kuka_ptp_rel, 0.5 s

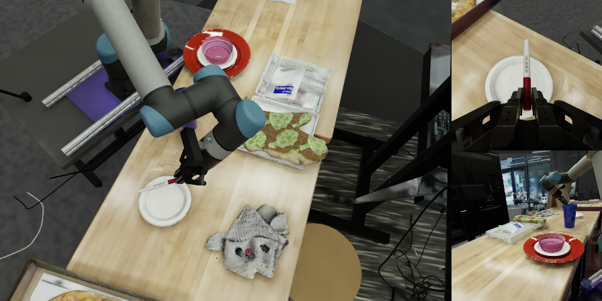R joints -197 -69 88 -97 -130 109, 551 -191 117, -34 -57 -75, -86 52 0, 12. Camera 858 -348 900, -30 34 -89, 75 67 0

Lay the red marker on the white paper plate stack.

PTP_REL {A1 -0.04, A2 0.40, A3 0.87, A4 -1.58, A5 0.12, A6 0.14}
GRIP(0.2)
